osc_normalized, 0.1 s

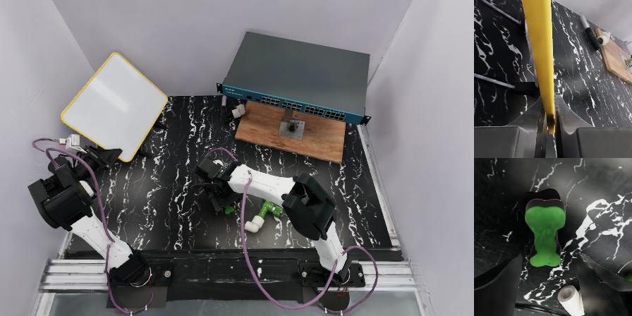R 230 34 38, 18 8 -98, 51 -86 2, 58. L 411 445 97, 91 -42 -6, -27 -69 67, 4. Camera -119 4 953, 50 0 -86, 0 -100 1

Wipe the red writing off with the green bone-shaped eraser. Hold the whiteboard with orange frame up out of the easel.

[-0.017, -0.061, 0.082, 0.004, -0.002, 0.008, -0.29, 0.001, 0.000, -0.019, 0.001, -0.004, 0.002, 1.00]
